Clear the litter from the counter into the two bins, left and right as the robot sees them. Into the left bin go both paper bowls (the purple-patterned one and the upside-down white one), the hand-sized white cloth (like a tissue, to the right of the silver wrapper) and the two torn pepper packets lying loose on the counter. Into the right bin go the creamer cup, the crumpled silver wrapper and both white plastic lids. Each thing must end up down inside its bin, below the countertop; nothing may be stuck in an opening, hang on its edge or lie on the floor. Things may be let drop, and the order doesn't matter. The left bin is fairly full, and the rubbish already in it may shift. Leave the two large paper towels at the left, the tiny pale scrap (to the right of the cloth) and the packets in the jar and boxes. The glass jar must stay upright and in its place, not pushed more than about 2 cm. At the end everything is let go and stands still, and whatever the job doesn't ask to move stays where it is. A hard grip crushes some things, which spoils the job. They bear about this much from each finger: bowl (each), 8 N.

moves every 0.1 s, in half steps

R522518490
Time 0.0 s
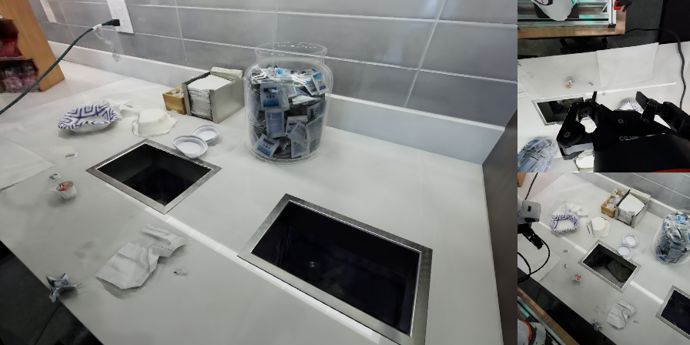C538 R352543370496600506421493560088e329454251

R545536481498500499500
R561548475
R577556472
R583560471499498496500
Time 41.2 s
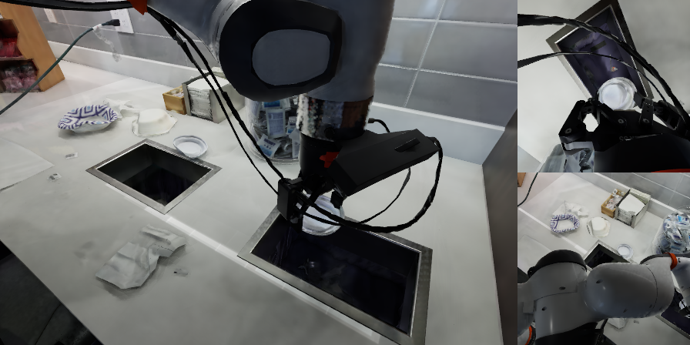C538 R524584322502600497413500450078e413479297

R506498507508494506490
R504496507508494506490
R504496507508496506490
R505498505505496505490
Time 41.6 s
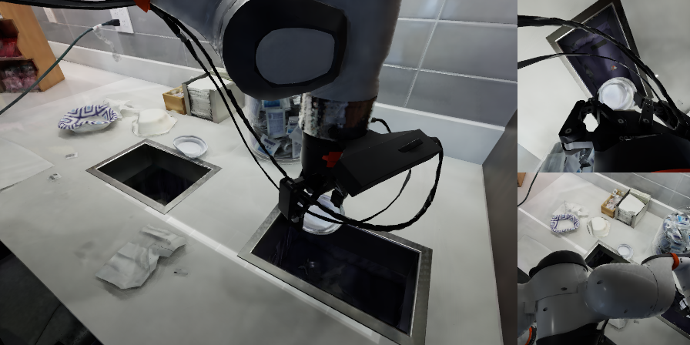C538 R525584322500600499414500449078e413480297

R505500505
R502502506
R500502506
R497500505
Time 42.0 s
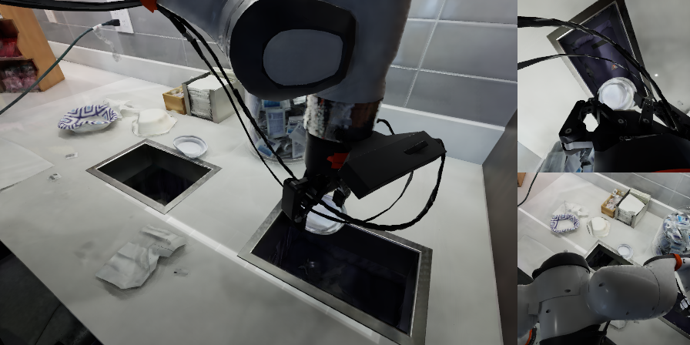C538 R525584323499600500414499448078e414481297

hold
hold
hold
R497498497
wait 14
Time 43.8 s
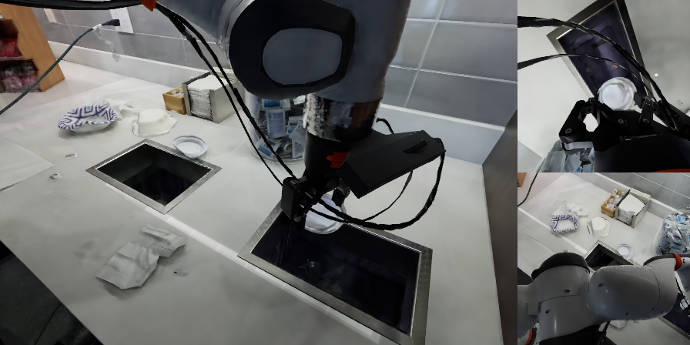C538 R525584323499600500414499448078e414481297

hold
hold
hold
hold
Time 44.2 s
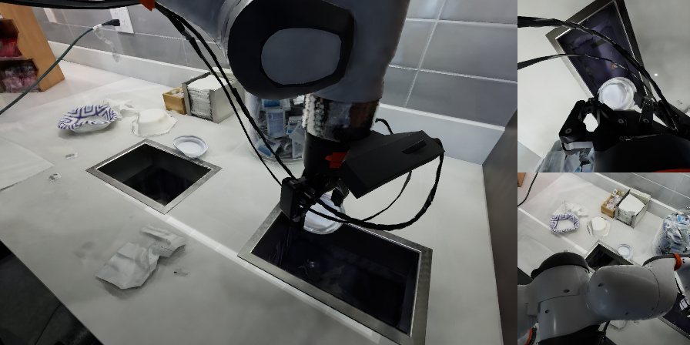C538 R525584323499600500414499448078e414481297

R502494499499500498514
R502488499499500498510
R481488522499498498510
R460490542499496498500
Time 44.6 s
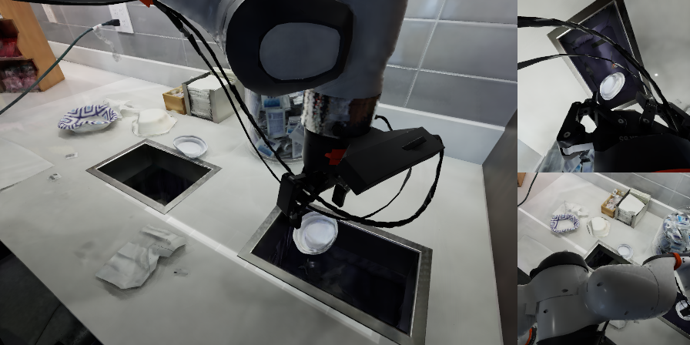C538 R524582324499600500415499448088e413479297

R439494558500494500500
R449496549
R445496549499496496500
R445496549498496494500
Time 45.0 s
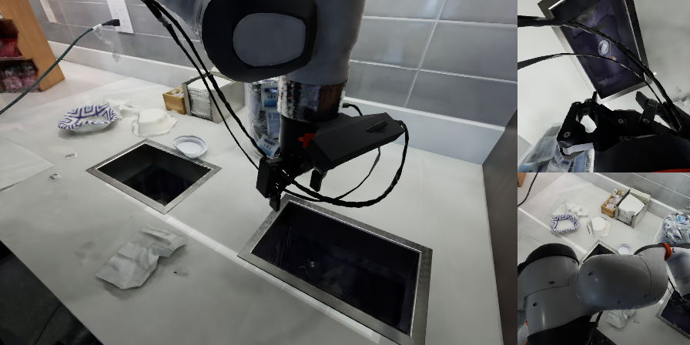C538 R515582333498600501417499445088e409475299

R438496553496494495500
R451498541497496497500
R450496543497496497500
R450496545498496494500
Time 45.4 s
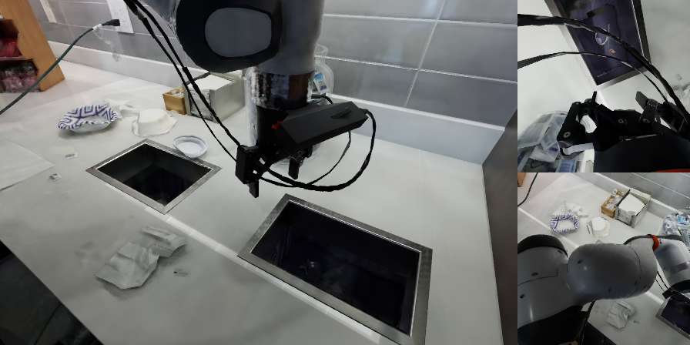C538 R507581340497600501418498442088e405471300

R444496551498494494500
R457496539498496494500
R454496544498496494500
R453494546498496494500
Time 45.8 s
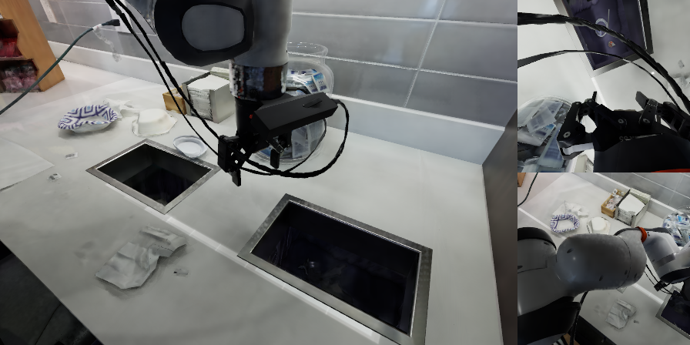C538 R498581349497600501420498439088e400467302

R447496554498494494500
R460496542498496494500
R459496545498496494500
R457494547498496494500
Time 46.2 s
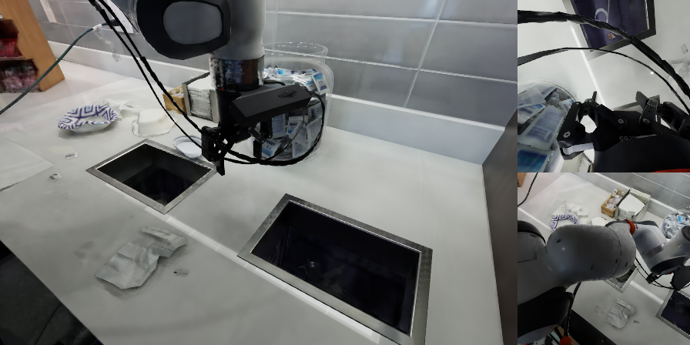C538 R489581357497600501423498437088e396464304

R451494555498494494500
R463496546498496494500
R462496550498496494500
R461496553500496494500
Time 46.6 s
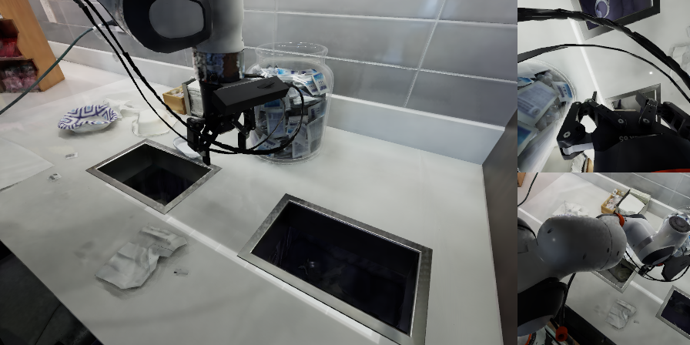C538 R481580365497600500425498434088e392463305

R455496560500496494500
R467496547500496494500
R465496551500496494500
R464498556500496494500
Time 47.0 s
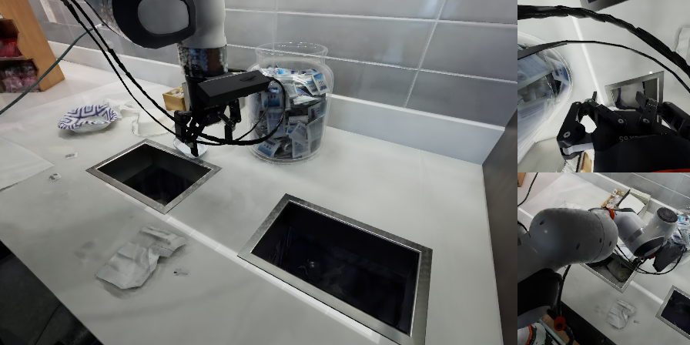C538 R472580373497600500427498432088e390461307

R460498563500496494500
R471500552500496494500
R473514551500498494500
R473530551500500494500
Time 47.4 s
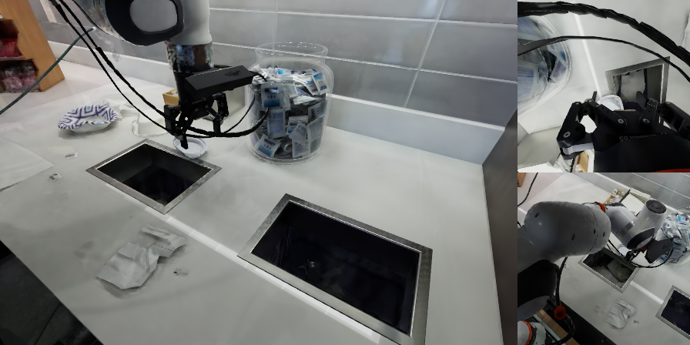C538 R465581381497600500429498430088e388461309

R470544556
R477568550
R489584543
R500590531
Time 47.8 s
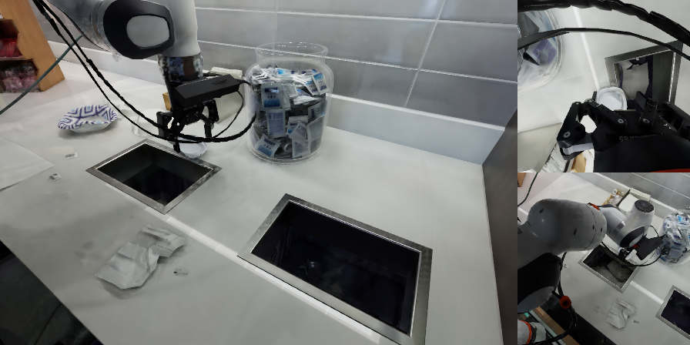C538 R458589387498600500429498429088e388463312

R512570522
R509546526
R505522534
R499508540
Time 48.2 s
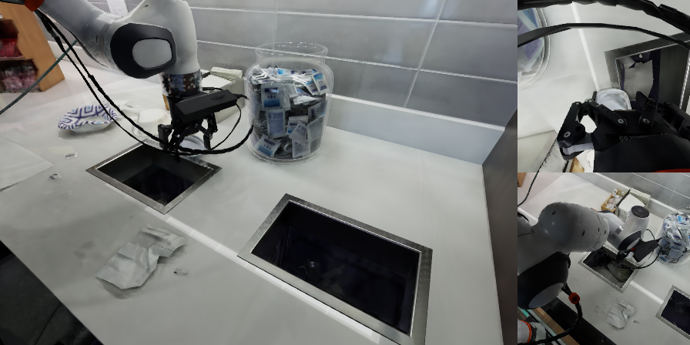C538 R456595389497600499429498430088e390465315

R499504540
R500504537
R505506532
R508506529
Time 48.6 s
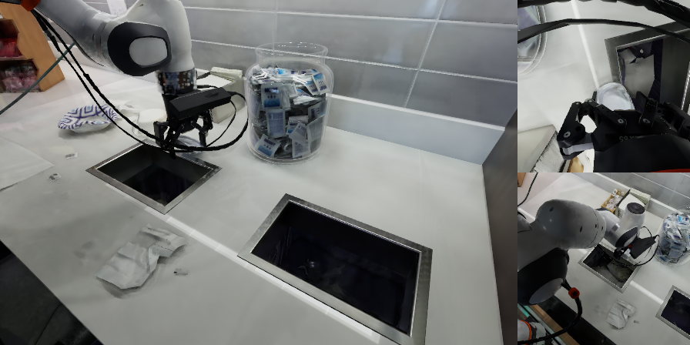C538 R452595392498600499429498429088e389465316

R510506528
R510506528
R511506526
R515506523
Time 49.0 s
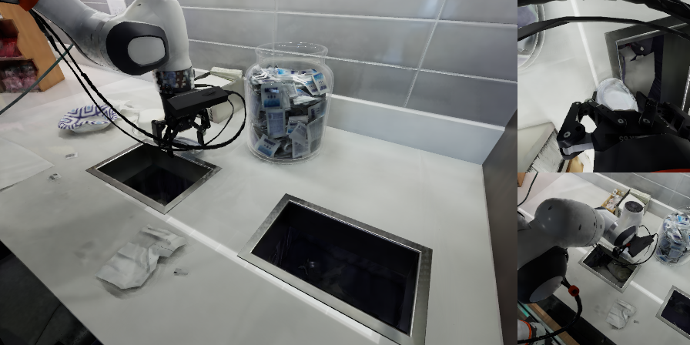C538 R451595394498600499429498429088e389465317

R518506520
R521506517
R523506516
R521508515
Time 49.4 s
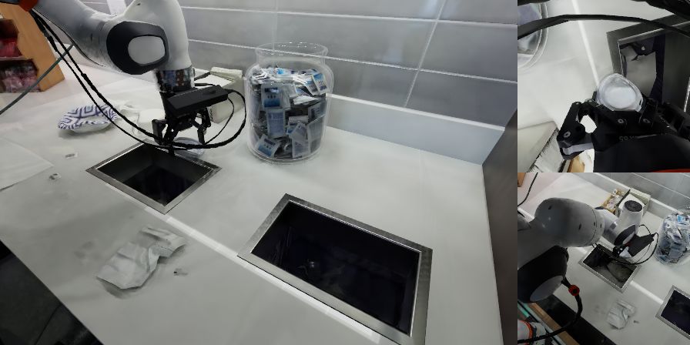C538 R451595395499600500429499430088e389466317

R516508512
R510508507
R505504505
hold
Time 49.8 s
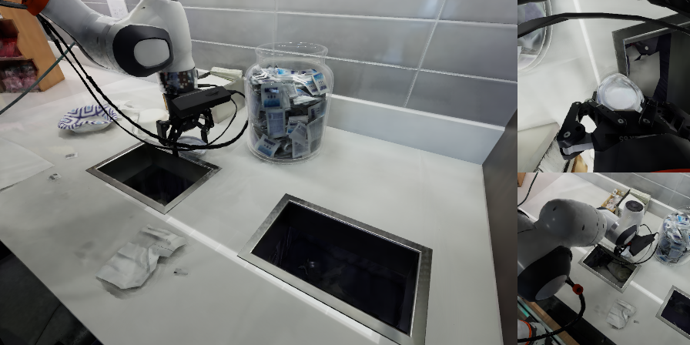C538 R453597396500600500428500430088e390467318

hold
R499496496
R499498496
R498498494
R499498496
R497498497
R497498497
R497498497
R497498497
R497498497
R497498497
R497498497
R497498497
R497498497
R497498497
R497498497
R497498497
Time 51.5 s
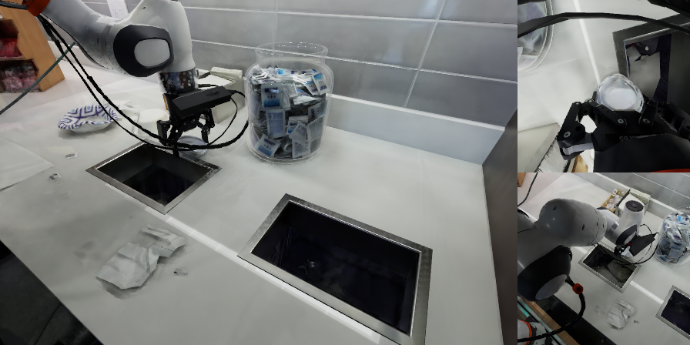C538 R453597396500600500428500430088e390467318

hold
hold
hold
hold
hold
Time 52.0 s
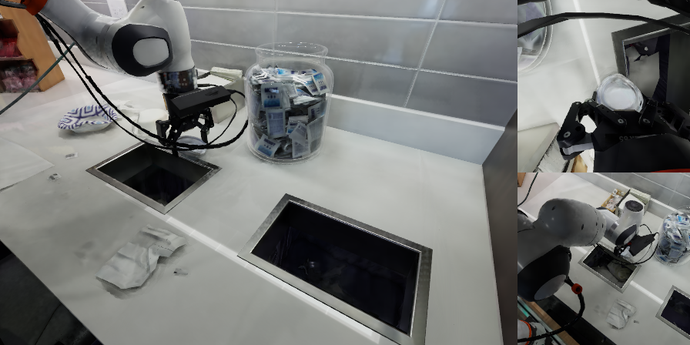C538 R453596396500600500428500430088e390467318

R501502502500500500460
R501504502500500500460
R501504502500500500460
R501504502500500500460
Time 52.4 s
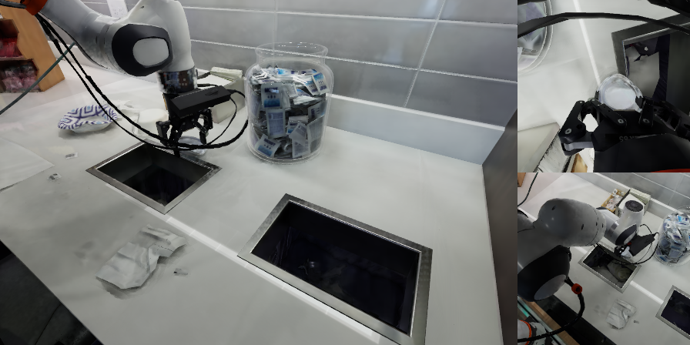C538 R453596396500600500428500430079e390467318

R501504502500500500460
R501504502500500500460
R503456497
R507410494
R530388465500504500490
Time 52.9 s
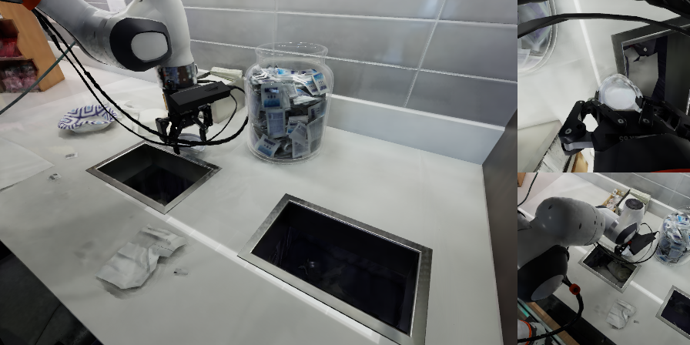C538 R454592395501600500428500430079e388465317

R549378438501508502490
R560412419501512504490
R561452412502514506490
R555486416502516506490
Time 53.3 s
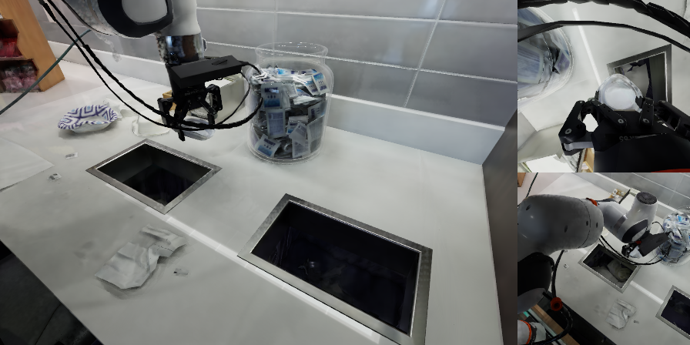C538 R464578384503600499423501436079e385460310

R534504443502512506490
R531506448504512505490
R535502449504512505490
R545498440505514505490
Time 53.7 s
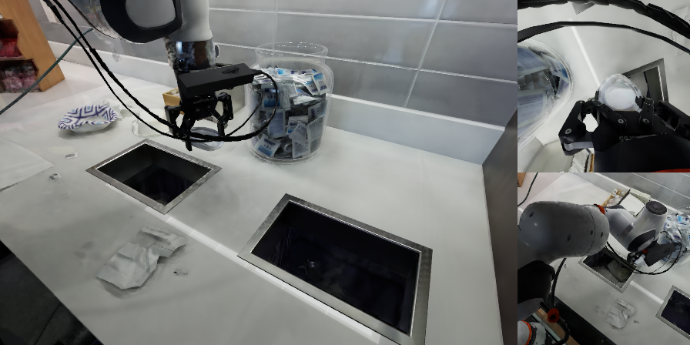C538 R470579374502600498419500442079e387460308

R538498452505512505490
R542498449505512505490
R546498448505512505490
R552500442505514505490
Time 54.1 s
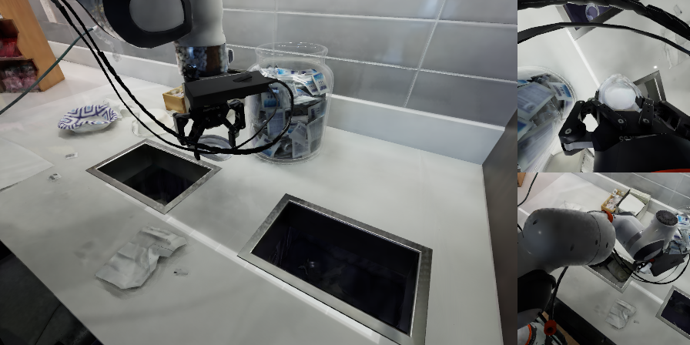C538 R477579365501600498414500449079e388460305

R544500457505510505490
R550500457505512503490
R555502458505512503490
R564504453505516505490
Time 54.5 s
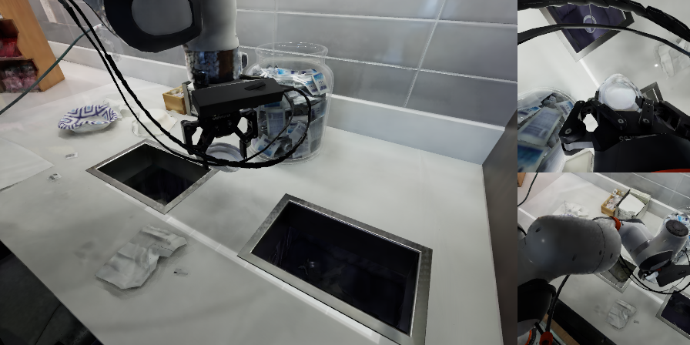C538 R484579355502600497411500455079e390460303

R555506466505512505490
R560510462505512505490
R563512459505514505490
R570512453505516505490
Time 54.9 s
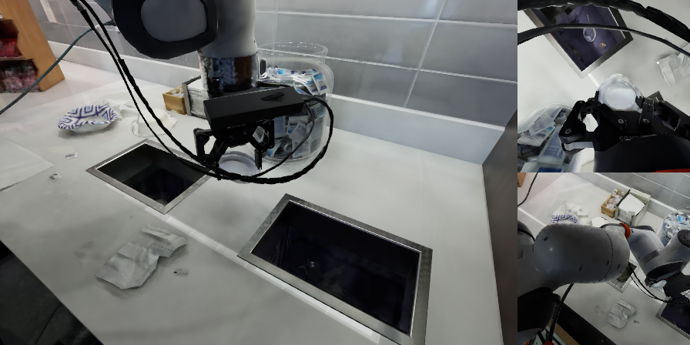C538 R491579347502600498407501463079e393461302

R559510465505512505490
R562512462505512505490
R564514461506512507490
R573514455506514507490
